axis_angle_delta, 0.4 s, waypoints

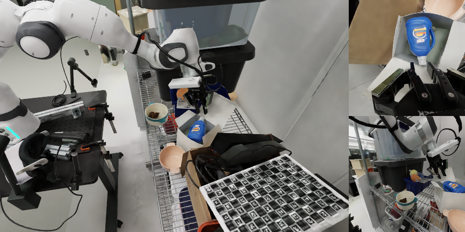R 815 -87 183, 21 -39 -90, -72 55 -41, 34. Camera 613 -675 776, 9 69 -72, 99 -13 0

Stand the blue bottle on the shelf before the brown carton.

position: -0.8 0.0 -1.7; rotation: -0.39 0.34 0.85 6.1
